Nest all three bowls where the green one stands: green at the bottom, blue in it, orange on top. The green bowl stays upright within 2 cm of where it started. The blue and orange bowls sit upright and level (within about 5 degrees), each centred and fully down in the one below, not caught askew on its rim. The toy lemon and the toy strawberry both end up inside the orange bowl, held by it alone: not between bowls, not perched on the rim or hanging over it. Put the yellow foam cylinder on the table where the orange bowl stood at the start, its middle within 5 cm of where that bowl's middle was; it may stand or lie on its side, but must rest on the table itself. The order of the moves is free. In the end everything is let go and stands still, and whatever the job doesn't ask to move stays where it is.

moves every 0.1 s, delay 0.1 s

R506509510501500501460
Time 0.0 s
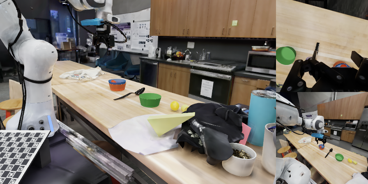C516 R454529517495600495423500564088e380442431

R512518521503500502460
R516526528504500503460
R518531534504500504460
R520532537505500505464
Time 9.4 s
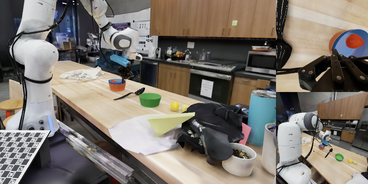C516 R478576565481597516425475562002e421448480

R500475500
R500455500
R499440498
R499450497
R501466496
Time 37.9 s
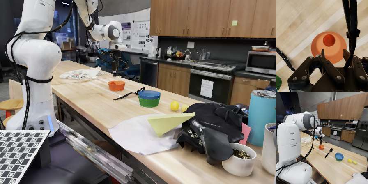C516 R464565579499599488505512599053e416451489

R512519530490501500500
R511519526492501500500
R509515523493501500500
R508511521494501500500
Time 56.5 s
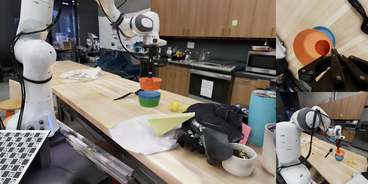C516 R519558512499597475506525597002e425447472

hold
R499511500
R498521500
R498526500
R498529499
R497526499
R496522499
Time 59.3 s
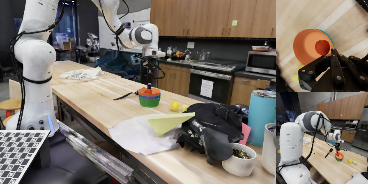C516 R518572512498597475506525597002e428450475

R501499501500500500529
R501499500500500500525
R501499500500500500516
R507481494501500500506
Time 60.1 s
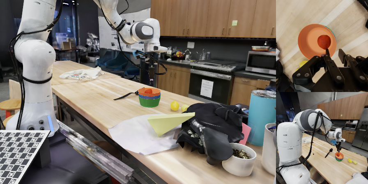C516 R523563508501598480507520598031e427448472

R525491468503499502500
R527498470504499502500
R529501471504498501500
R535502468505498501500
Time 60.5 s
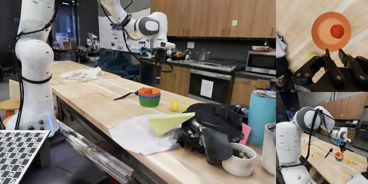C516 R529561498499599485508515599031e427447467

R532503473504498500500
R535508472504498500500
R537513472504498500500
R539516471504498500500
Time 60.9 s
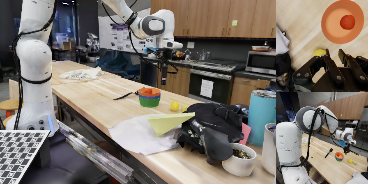C516 R536560489500600491508509599031e430447466

R536515474503498500500
R531520480503498500500
R525523486503498500500
R521524490502498500500
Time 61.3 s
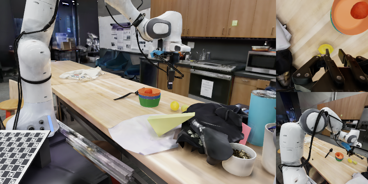C516 R542564482500600496508504600031e434450465

R519523492
R517520493501498500500
R516517494
R515515495
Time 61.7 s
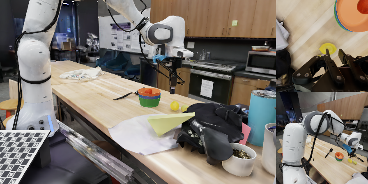C516 R544569480500600498508502600031e437451466

R515514495501498500500
R515514495
R515515495
R513512496
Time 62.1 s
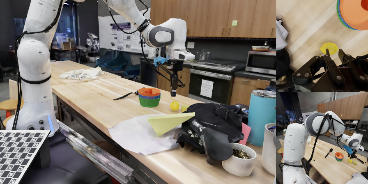C516 R545571479500600499508501600031e439453466

R512510498
R511508499
R510506500
R510506499
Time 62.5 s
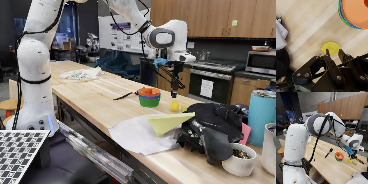C516 R546572478500600499508501600031e440453466

R510506499
R509506499
R507505499
R504503500
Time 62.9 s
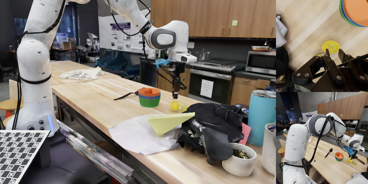C516 R548574478500600499506501600031e441454467

hold
hold
R498498500
R498498500
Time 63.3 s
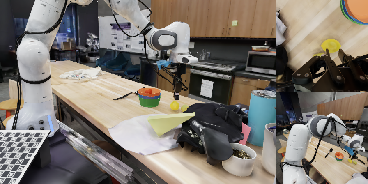C516 R549574478500600499506501600031e443455467

R497498500
R497498500
R497498500
R497498500
R497498500
R497498500
R497498500
R497498500
R497499500
R497500499
R497501499
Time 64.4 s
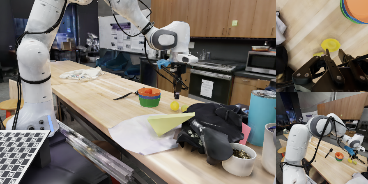C516 R549574478500600499506501600031e442455467

R497501499
R498500500
R498500500
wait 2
R500500500501500500540
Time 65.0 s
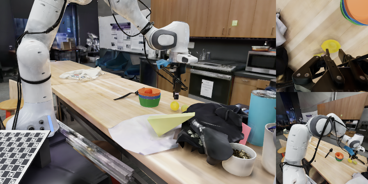C516 R548574478500600499506501600031e442455467

R500500500501500500540
R500510500501500500540
R499518499500500500537
R500522499500499500528
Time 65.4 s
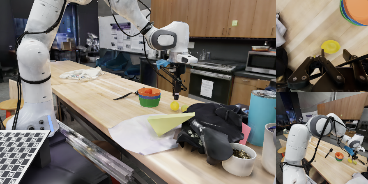C516 R547575478499600500507500600062e442455467

R503525499500499499518
R507525500500499498509
R509524499
R510521499
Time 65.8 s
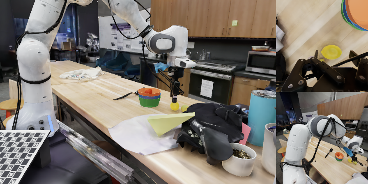C516 R545580478498600500507500600081e443456467

R510519499
R510518499
R510517499
R510517499
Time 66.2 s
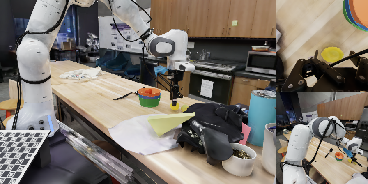C516 R545583478498600500507500600081e445457468

R510514499
R510511499
R510509499
R510508499
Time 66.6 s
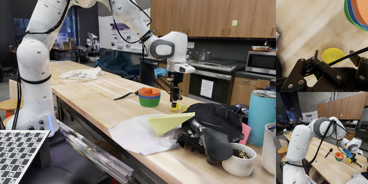C516 R546585478498600500507500600081e446458468

R508507499
R506505500
R505503501
R504500501
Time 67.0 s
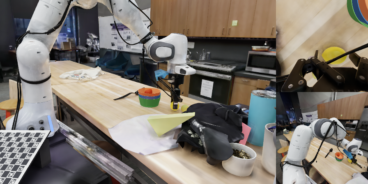C516 R547587478500600500506500600081e447459468

R503498501
R502498501
hold
hold
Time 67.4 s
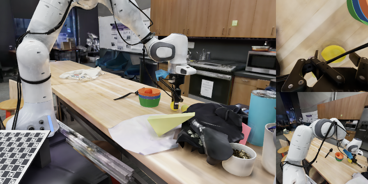C516 R548587478501600500506500600081e447459468

hold
hold
R499500500500500501460
R499500500500500501460
R499499500500500501460
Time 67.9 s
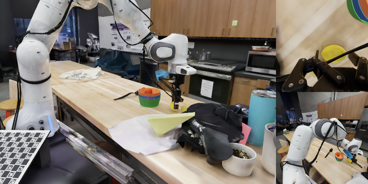C516 R548587478500600500506500600068e447459468

R499499500500500501460
R498499499500500501460
R499499499500500501460
R499499500500500500460
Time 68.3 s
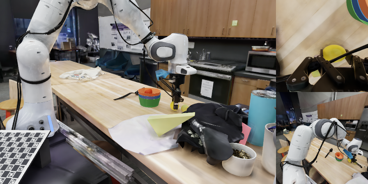C516 R548587478500600500506500600059e447459468

hold
R500484500
R500469500
R499456500500507500490
R496447499500513500490
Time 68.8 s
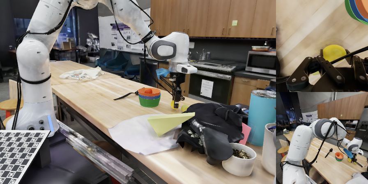C516 R549582479499600501506499600059e446458468

R490446499499521500490
R485449500498525500490
R476457504497527500490
R470463508497528500490
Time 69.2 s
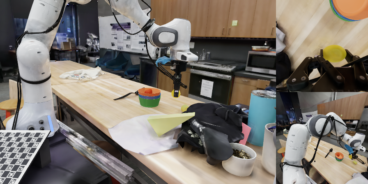C516 R548567480499600502530498595059e439453466

R462474510497529500490
R455481511497529500490
R451489511497529500490
R449493511498529500490
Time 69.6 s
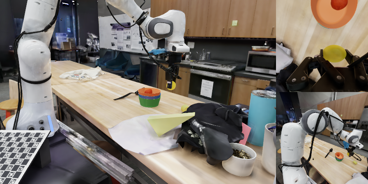C516 R539561486498600501555500583059e432448465

R460496506498521499490
R464498505498520498490
R468499504498519498490
R470500504499518497490
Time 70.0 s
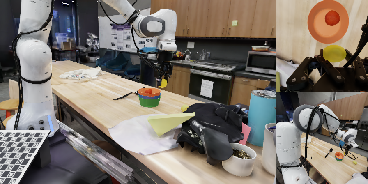C516 R531561489497600501569502572059e427446463

R476500503499514497490
R479501502499512497490
R481502501499511497490
R483503500499510497490
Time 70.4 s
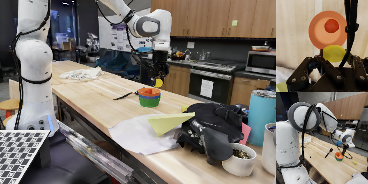C516 R526561491496600501577502564059e424444462

R483503501499510497490
R484503501499509497490
R484502501499509496490
R485502501499509496490
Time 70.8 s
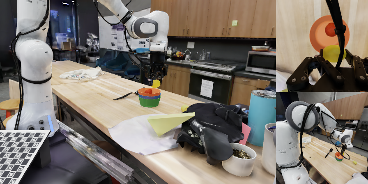C516 R523563492497600501583502556059e422444462

R487501500499507497490
R489500499499504497490
R492500498499503497490
R493499498499502497490
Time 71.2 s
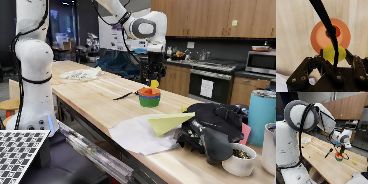C516 R522563493497600501584503553059e422443462

R493499498499502497490
R493499498499502497490
R493499498500501497490
R495499499
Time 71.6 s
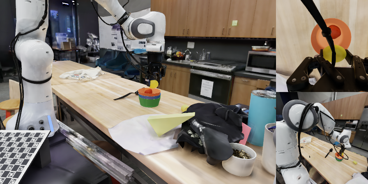C516 R521563493498600500585502552059e420443461

R497499498
hold
hold
R502501500
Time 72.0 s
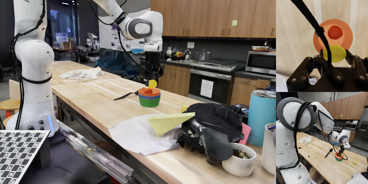C516 R519562492500600500585500552059e419442460

R502501501
R502501501
R502501501
R502501501
R502501501
R502501501
R502501501
R502501501
R502501501
R502501501
R502501501
R502500501
R502500501
hold
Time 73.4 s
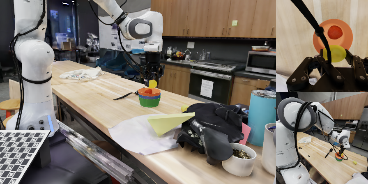C516 R520563492500600500585500552059e419442460

hold
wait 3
R500509499
R500517499
R500521499
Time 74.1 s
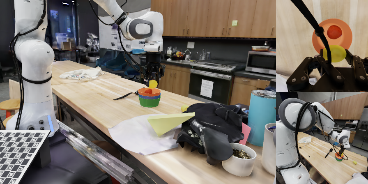C516 R520564492500600500585500552059e420443461

R500523499
R499521500
R498518500
R497515500
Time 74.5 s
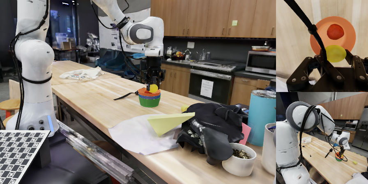C516 R521570492500600498585501552059e423444463

R496513500
R496512500
R496512500
R496510500
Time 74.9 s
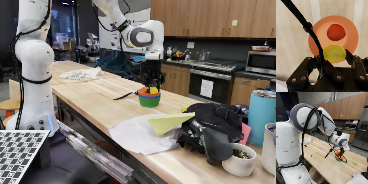C516 R521573492500600498585501552059e425445465

R496507500
R496505500
R496503499
R496502499
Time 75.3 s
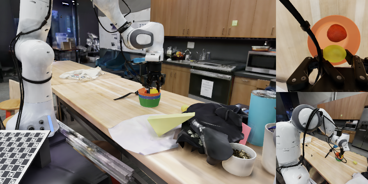C516 R521574492500600498585501552059e425445465

R496501499
R496500498
R497499498
R498498499
